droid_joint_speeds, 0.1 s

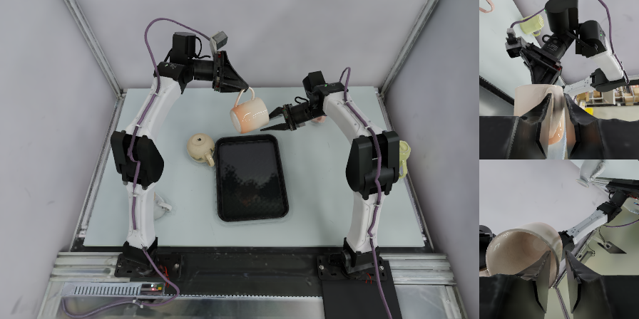R joints 14 117 102 -59 -63 76, 369 -45 245, -8 90 -44, -81 -31 -49, 19. L joints -15 126 129 -32 70 -39, 441 16 340, 5 -98 -17, -38 -17 91, 14. Camera -178 4 947, 52 3 -86, 2 -100 -2

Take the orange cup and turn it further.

[0.00, -0.05, -0.08, 0.11, 0.01, 0.06, 1.00, -0.01, 0.00, -0.01, 0.00, 0.01, -0.02, 1.00]
